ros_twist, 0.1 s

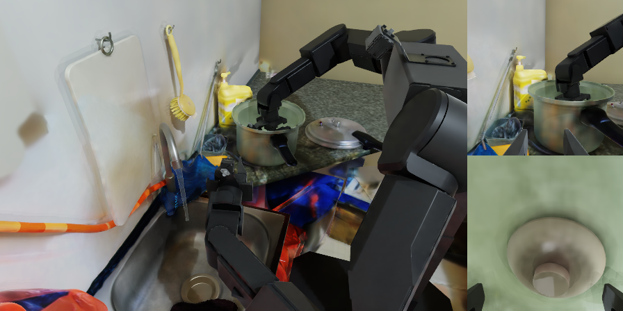R 333 -328 41, -19 0 -98, 77 -62 -15, 82. L 359 81 219, 19 -95 25, -98 -19 1, 24. Camera 173 662 656, 25 -78 -57, -95 -31 0

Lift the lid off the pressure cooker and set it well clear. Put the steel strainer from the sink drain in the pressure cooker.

right_twist: {linear: {x: 0.000, y: 0.000, z: 0.000}, angular: {x: 0.00, y: 0.00, z: 0.00}}
right_gripper: {position: 0.082}
left_twist: {linear: {x: 0.000, y: 0.000, z: 0.000}, angular: {x: 0.00, y: 0.00, z: 0.00}}
left_gripper: {position: 0.025}
